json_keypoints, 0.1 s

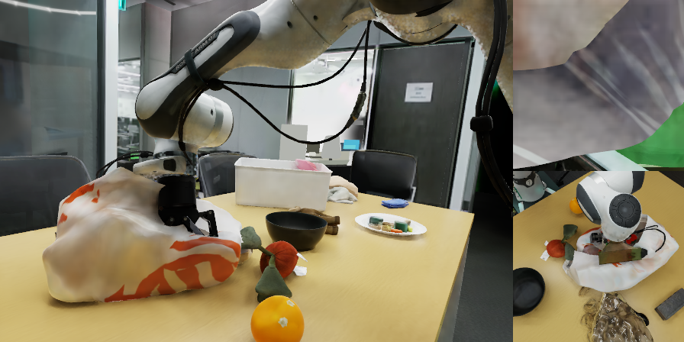R 566 107 40, -32 16 -93, -50 -86 2, 88. Camera 95 475 317, 62 -77 -14, -77 -64 7
{"arm": {"points": [605.2, 87.4, 151.7, 593.5, 153.5, 38.6, 539.1, 60.5, 41.2]}}

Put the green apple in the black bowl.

{"arm": {"points": [608.3, 87.3, 148.9, 596.7, 153.4, 35.7, 543.2, 59.6, 37.9]}}
